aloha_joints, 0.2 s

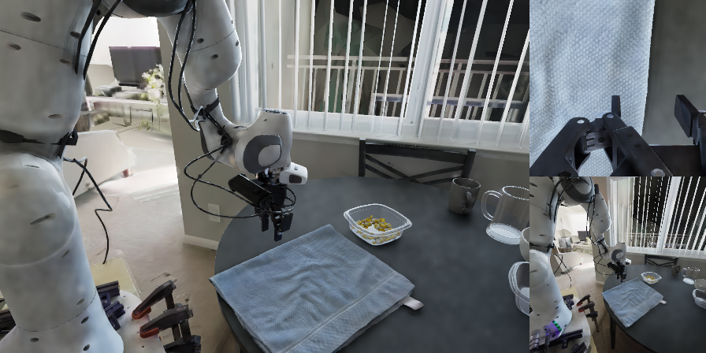R joints 5 21 7 -135 -2 156 11, 497 112 78, -1 1 -100, -6 100 1, 52. Camera 56 -496 594, 52 75 -41, 82 -57 0
[0.083, 0.372, 0.129, -2.357, -0.042, 2.718, 0.197, 0.61]

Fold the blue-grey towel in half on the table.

[0.102, 0.429, 0.103, -2.325, -0.071, 2.754, 0.223, 0.60]
